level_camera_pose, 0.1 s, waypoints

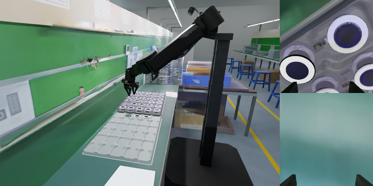R 125 347 1513, -26 96 1, 8 1 100, 57. L -64 397 1214, 2 100 -1, 72 0 70, 48. Camera 472, 0 31 95, 100 0 0
R531587628474596501508501600057 L484599553502600499572500570048

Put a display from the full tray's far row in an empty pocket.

R531587628475597502508500600057 L481599564499600500571501570048
